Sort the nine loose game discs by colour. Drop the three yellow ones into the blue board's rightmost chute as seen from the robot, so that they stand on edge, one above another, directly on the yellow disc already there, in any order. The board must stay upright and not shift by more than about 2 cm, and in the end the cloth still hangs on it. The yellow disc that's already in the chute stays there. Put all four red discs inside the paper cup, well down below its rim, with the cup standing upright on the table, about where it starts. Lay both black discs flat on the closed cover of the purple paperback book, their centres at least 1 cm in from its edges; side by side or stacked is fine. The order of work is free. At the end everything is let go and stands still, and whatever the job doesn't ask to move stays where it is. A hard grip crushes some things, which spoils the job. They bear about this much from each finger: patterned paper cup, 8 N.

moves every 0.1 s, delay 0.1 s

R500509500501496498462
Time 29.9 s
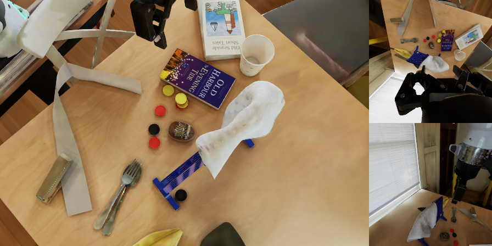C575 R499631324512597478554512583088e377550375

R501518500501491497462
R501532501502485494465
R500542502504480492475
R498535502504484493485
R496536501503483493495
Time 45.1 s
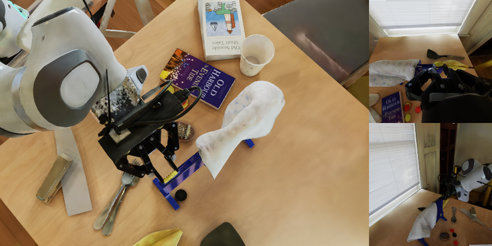C575 R494671269544570444422500437030e400556348

R499502499499499501490
R500501499
R500501498
R500500499
hold
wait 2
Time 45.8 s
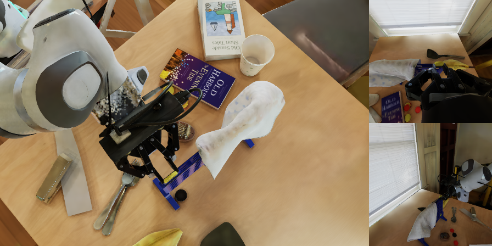C575 R494672269544571445422500437030e401556347

hold
hold
R500500499500500501514
R500500499500500500511
R500500499500500500511
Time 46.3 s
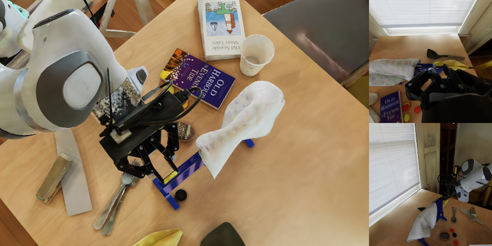C575 R494672269544570445423499437034e401556347

R499500500
hold
hold
hold
hold
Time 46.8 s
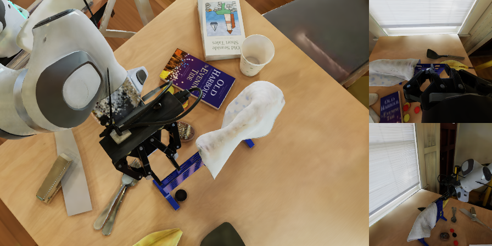C575 R494672268544570445423499437042e400556347

hold
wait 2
R494492508501501501500
R487482516502501501500
R480483525508505500500
R478484524508505500500
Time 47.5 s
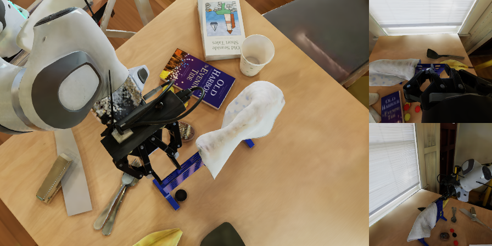C575 R494671269543572445422499437042e399556348

R474488528511507500500
R476492524510506500500
R480499528513508500500
R483501524511506500500
R485505528513508500500
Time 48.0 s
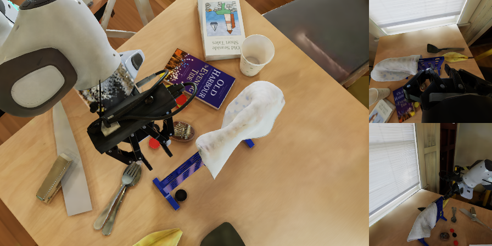C575 R489669276539578451417507445042e392553352

R487505523511506501500
R490510528514509501500
R493515533517511502500
R496520538521513502500
R498523541523513503500
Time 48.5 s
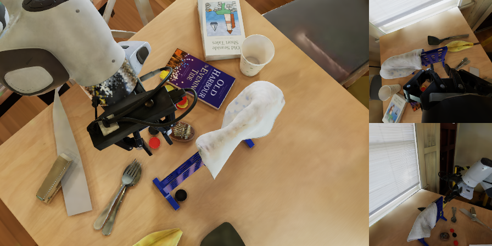C575 R490672284536585462412518457042e391552355

R498525541524513503509
R498527539524513502509
R499530536524514502506
R500532534524514502500
R503533533525513503500
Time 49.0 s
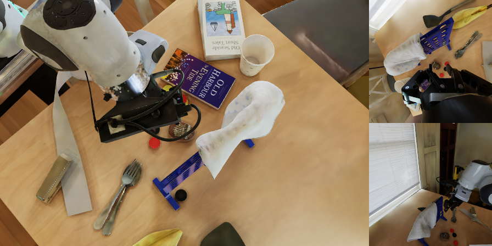C575 R491681299530594484405527483050e395553357

R507533532525513502500
R510533532525512502500
R511534532525512501500
R511535531525512501500
R511535529525513501500
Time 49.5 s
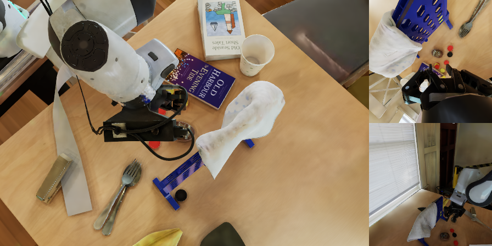C575 R493692308528596505404528506050e403555356

R511535527526513500500
R512535527526513500500
R513535526526513499500
R513534526526513499500
R514534527526513498500
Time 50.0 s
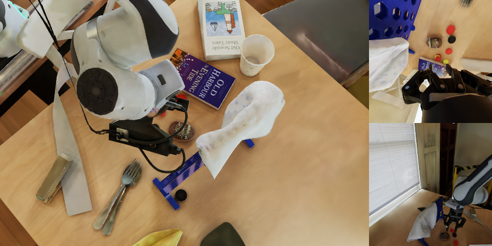C575 R495705318530592527407521531050e414561351

R514533526525513498500e525525471
R513524519518509498500e518520475
R512521515517508498500
R511518513516508497500
R511516513516508497500
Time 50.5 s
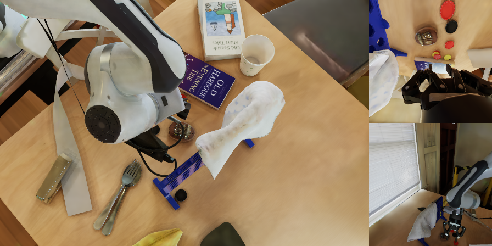C575 R497716325534583544413510548050e421568343

R509513510513506497500
R508512508511505497500
R508510506510504497500
R508508505509504497500
R507507505509504497500
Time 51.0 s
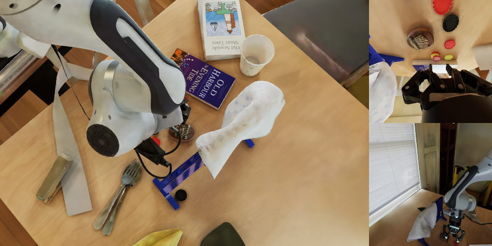C575 R498722327538577551417503556050e425573337

R507507504508504496500e502511484
R506507504508504496500e502512483
R506505504507503496500
R505503503505502497500
R506500504504501497500
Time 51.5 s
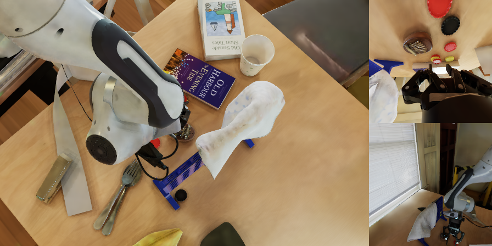C575 R498726327540573555420499560050e426577333

R506498505503500497500
R506496506503500497500
R505496505503500497500
R504496505503500497500
R503497503502500497500
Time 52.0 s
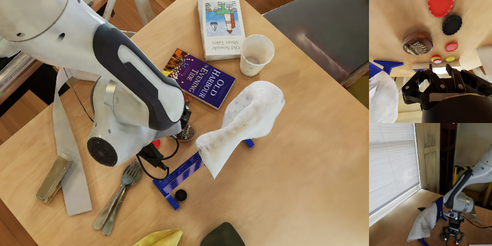C575 R499725328541572556420499560050e426578332

R501499501
hold
hold
hold
hold
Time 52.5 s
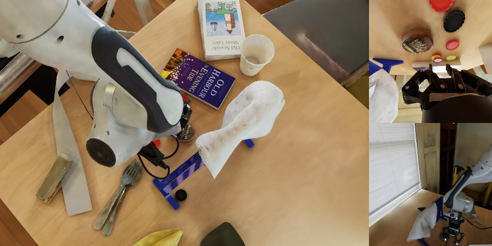C575 R499725328543570557420500560050e426578332

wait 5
R502503502
R503506502
R503508503
R503509503
R503510503
R503508502
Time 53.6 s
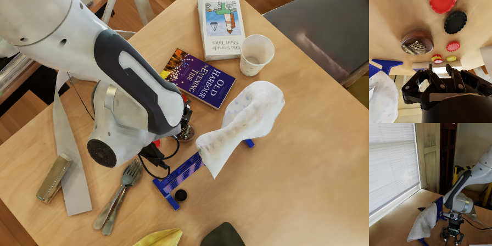C575 R500727329543570557420500560050e427579331

R502506501
R502505501
R502504501e498502494
R502504501e497502494
R501504501
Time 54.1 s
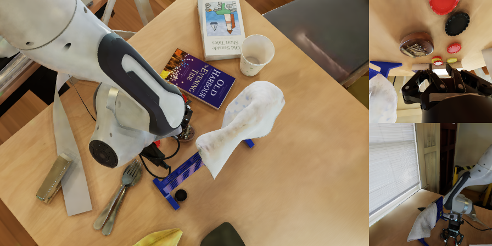C575 R500728329543570557420500560050e428580331

R500504499
R500504498
R500503498
R501503499
R500502499
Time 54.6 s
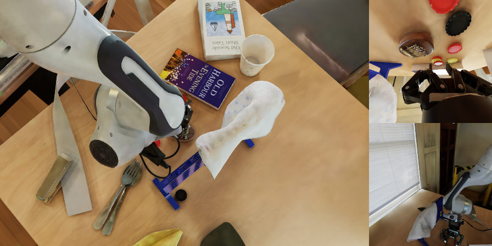C575 R500729329543570557420500560050e428581330

R499502500
R498501500
R498501500
hold
hold
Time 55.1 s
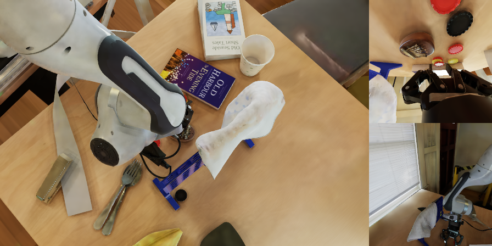C575 R500729329543571556420500560050e427581329

hold
hold
R500500500500501501460
R500500500500501501460
R500500500500501501460
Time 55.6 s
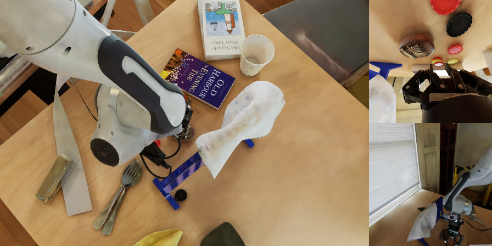C575 R500729329543571556420500560042e427581329

R500499501500501501463
R500499501500501501470
R500499501501501501470
R500499501500500500470
hold
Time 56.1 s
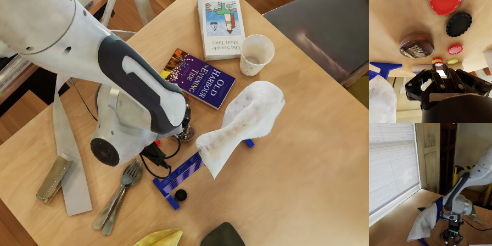C575 R500729329543571556420500560030e427581329

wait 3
R503489502498502503490
R507478504495504506490
R515461509491507510490
R520447516488509514490
R527442526486510516490
